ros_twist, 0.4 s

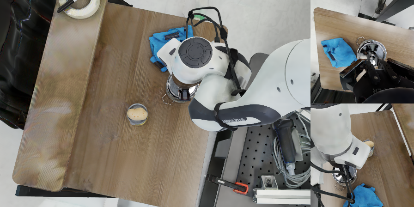R 533 -99 94, 0 0 -100, -32 95 0, 17. Camera 551 118 1175, 4 -12 -99, -95 -30 0

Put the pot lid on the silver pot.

twist: {linear: {x: 0.016, y: 0.003, z: -0.067}, angular: {x: 0.00, y: 0.00, z: 0.00}}
gripper: {position: 0.000}
